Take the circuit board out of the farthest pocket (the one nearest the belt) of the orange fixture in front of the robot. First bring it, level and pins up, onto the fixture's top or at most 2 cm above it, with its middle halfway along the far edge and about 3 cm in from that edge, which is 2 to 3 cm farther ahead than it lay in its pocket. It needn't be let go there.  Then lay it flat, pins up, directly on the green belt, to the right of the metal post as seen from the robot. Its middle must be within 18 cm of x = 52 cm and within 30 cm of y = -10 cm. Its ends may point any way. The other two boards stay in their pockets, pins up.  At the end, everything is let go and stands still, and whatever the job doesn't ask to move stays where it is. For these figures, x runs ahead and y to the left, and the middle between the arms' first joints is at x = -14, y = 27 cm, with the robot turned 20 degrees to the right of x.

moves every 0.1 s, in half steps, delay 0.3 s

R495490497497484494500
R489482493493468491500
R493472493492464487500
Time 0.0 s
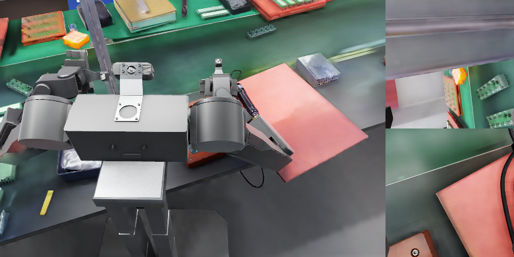C551 R520715471500581558600500501099e569701390 L403668454503535594500594465099e343692384

R493464495496464486500e551428529
R485470492494462489491e549422532
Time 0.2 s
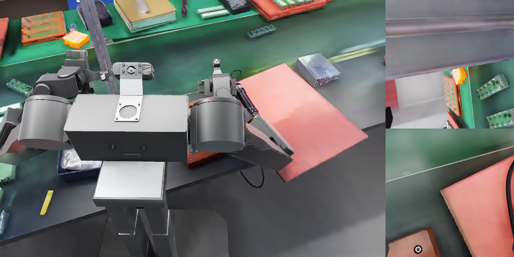C551 R518715470496583555599497512099e571698391 L403668454503535594500594465100e343692384

R494472489494462483491
R488474489494464487489
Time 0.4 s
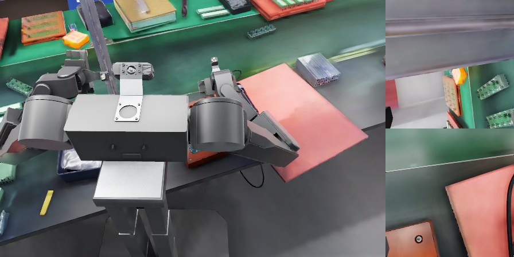C551 R517713470491585552597495525099e575692393 L403668454503535594500594465100e343692384

R482476488492462489494e526438527
R486476488492462489491e528428528
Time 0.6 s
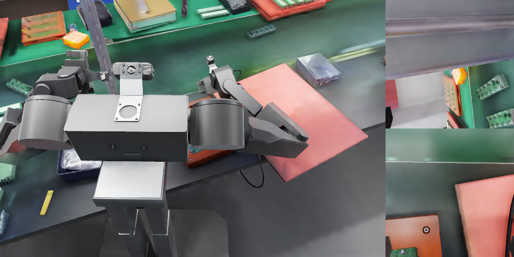C551 R517710469490587549592489538090e579686396 L403668454503535594500594465100e343692384

R495472493496464484495
R488482489494464487492
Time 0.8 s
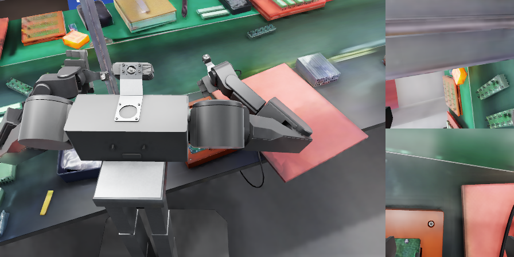C551 R513708467485589544585489551084e581680398 L403668454503535594500594465100e343692384

R482486488492464487494e508444531
R486488490490466487491e507434533
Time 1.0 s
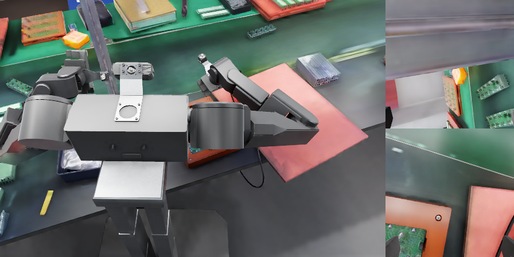C551 R513705466485590541577484562079e583675401 L403668454503535594500594465100e343692384

R495486493494466485494
R489494491492468487491
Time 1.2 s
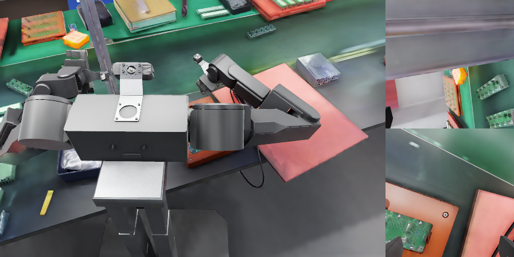C551 R509704464482592536566485573073e584670404 L403668454503535594500594465100e343692384

R482498486490466487494e493454533
R478496489490464487492e489446540
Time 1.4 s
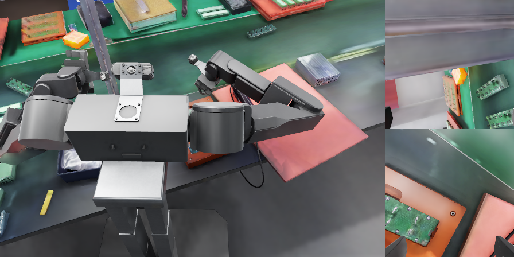C551 R508701463482593532555482582067e584665406 L403668454503535594500594465100e343692384

R480496489492464485495
R478504489492466487492
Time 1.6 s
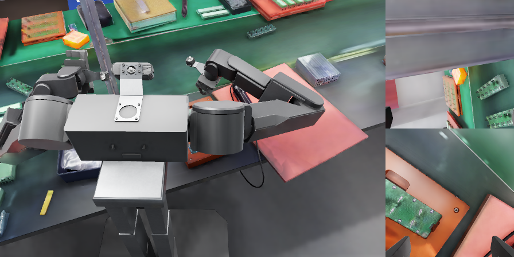C551 R507702461483595526543484589061e584661409 L403668454503535594500594465100e343692384

R468508486490464489495e476462544
R470504488490464489500e472450546
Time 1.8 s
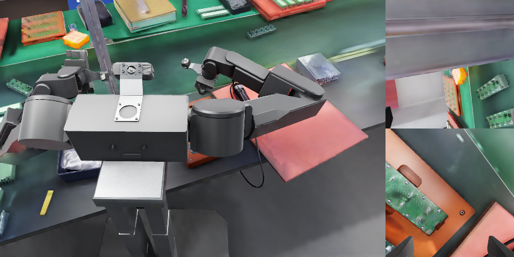C551 R506701460485596522530483594056e583657412 L403668454503535594500594465100e343692384

R481502493492462485500
R476510489490464487500
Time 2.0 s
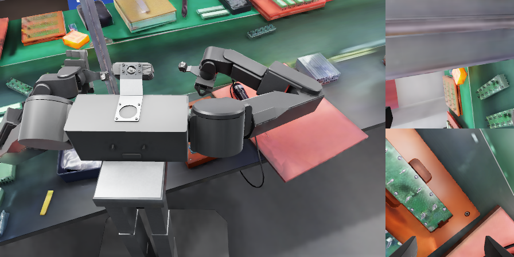C551 R503702458485598516517486598051e581654416 L403668454503535594500594465100e343692384

R472514488490464489500
R479506495495480495500e472454534
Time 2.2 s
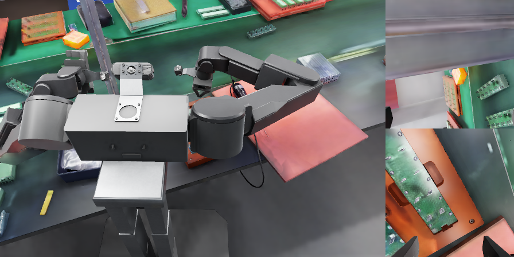C551 R502702457488598514506487599051e579651419 L403668454503535594500594465100e343692384

R484504498495484495500e474444532
R495504497496476486500
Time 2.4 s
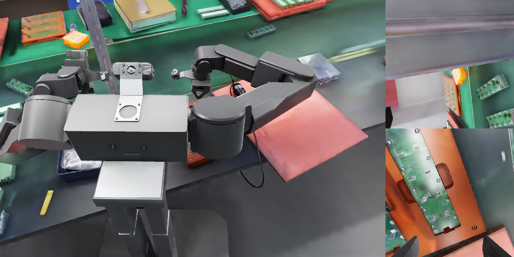C551 R499703455491599508488491599051e575648423 L403668454503535594500594465100e343692384

R483510494495476491500
R485510494495486495500e473468524
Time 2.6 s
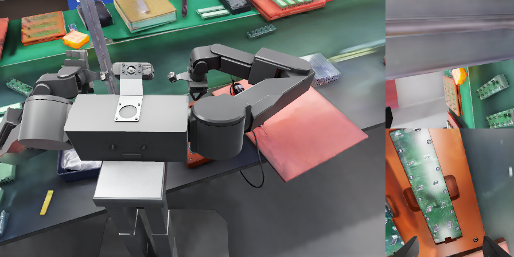C551 R498703455493600507483492598051e573644426 L403668454503535594500594465100e343692384

R489508495495488497500e475456522
R498502500499482490500
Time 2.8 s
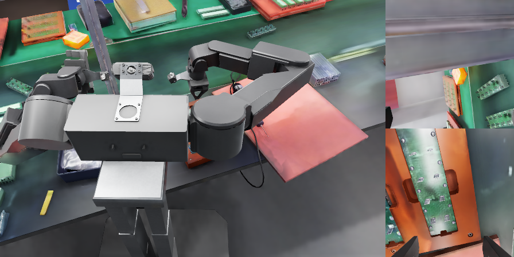C551 R497704454495600505474494596051e571641428 L403668454503535594500594465100e343692384

R488508498497480490500
R485512494495482493500
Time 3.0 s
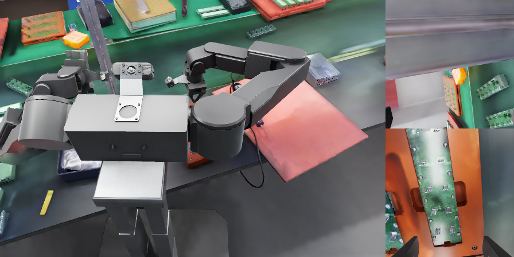C551 R496705453496600502470497595051e569639430 L403668454503535594500594465100e343692384

R492508499497490496500e476474517
R496502503e485474510
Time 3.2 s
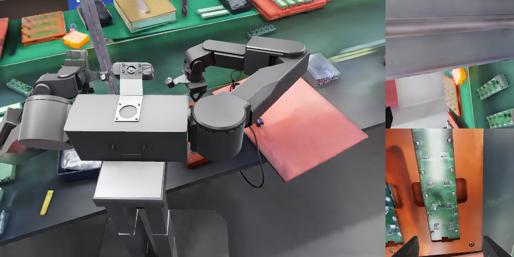C551 R495706452498600501463498593051e567637432 L403668454503535594500594465100e343692384

R503496508
R496500503
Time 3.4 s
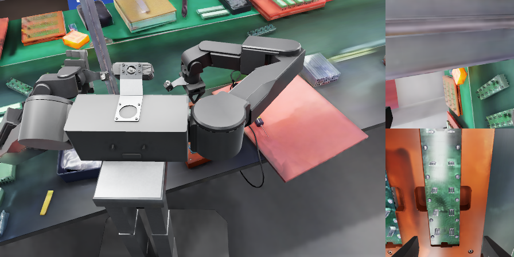C551 R494707451498600498460501592051e565635433 L403668454503535594500594465100e343692384

R494500503
R494500503
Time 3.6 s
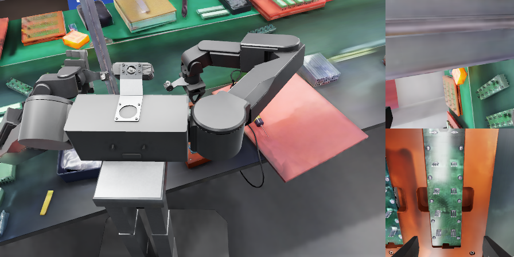C551 R495707451499600499460501592051e564633433 L403668454503535594500594465100e343692384

R496500503
hold
hold
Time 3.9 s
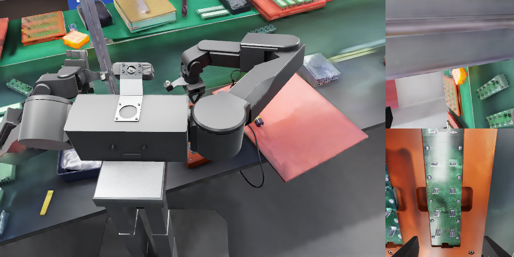C551 R494707452499600499459500591051e564633434 L403668454503535594500594465100e343692384

hold
hold
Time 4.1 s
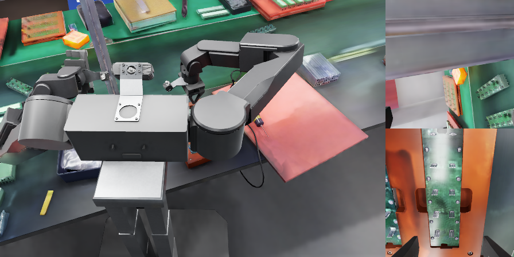C551 R494707452500600500459500591051e563634434 L403668454503535594500594465100e343692384

hold
R501528494
R504550487
R503548479
R504542483
R503534494e496510503
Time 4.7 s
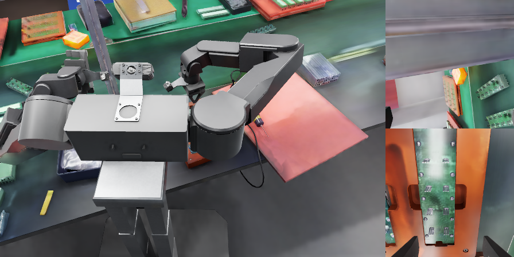C551 R494709453500600502459498591051e563635434 L403668454503535594500594465100e343692384

R503534492e494508503
R507532491
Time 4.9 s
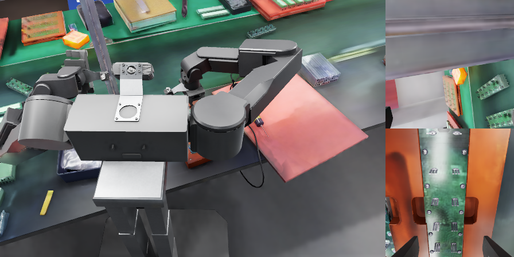C551 R494714451500600502459498591051e563638434 L403668454503535594500594465099e343692384

R501524494
R501524494
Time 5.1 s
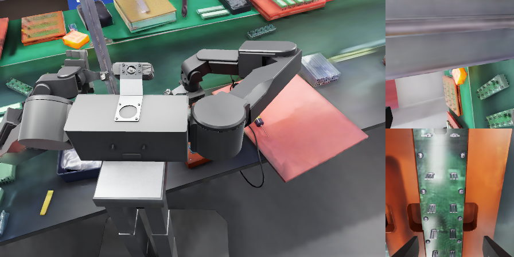C551 R495717451500600501459499591051e563639434 L403668454503535594500594465099e343692384

R501522494
R501520494
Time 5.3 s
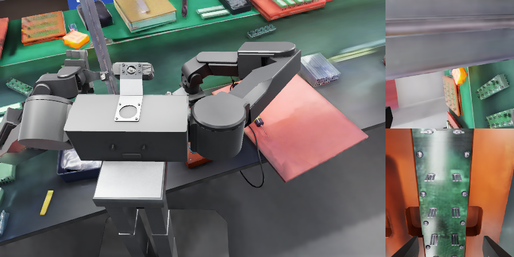C551 R495719451500600502459498591051e563640434 L403668454503535594500594465099e343692384

R501520494
R501520494
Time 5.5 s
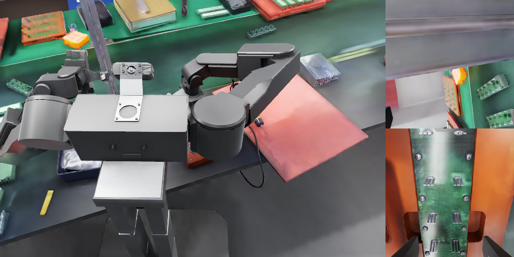C551 R495720451500600502459498591051e563641435 L403668454503535594500594465099e343692384

R501516494
R503510494
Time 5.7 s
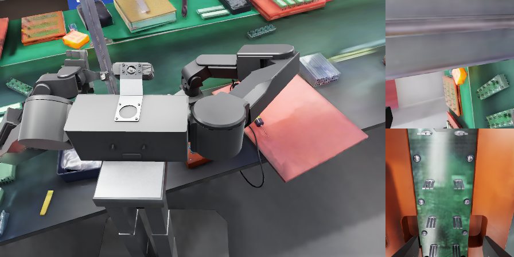C551 R495722451500600502459498591051e562642435 L403668454503535594500594465099e343692384

R501506494
R501506494
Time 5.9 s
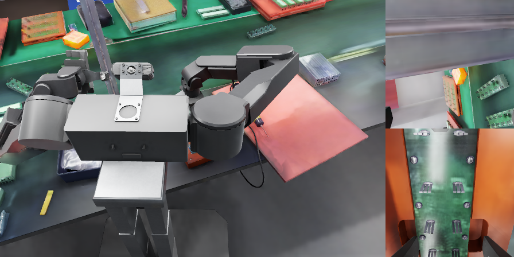C551 R495723451500600501459499591051e562643435 L403668454503535594500594465099e343692384

R501506494
R501506494
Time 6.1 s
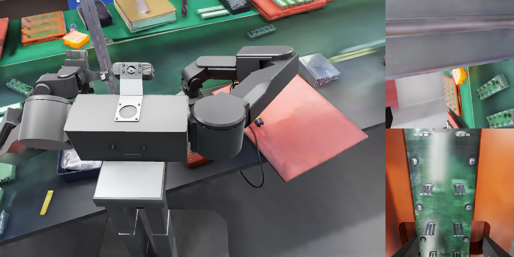C551 R495723451500600501459499591051e562643435 L403668454503535594500594465099e343692384

R501504496
R501502496
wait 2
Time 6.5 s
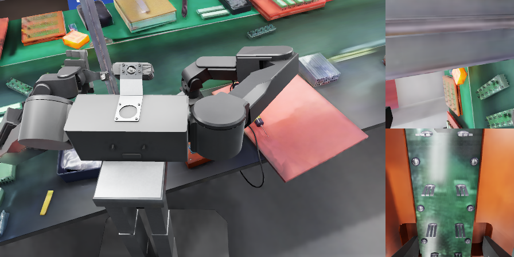C551 R495723451500600501459499591051e562643435 L403668454503535594500594465099e343692384

R499506496
R499510494
R499512494
R497510494
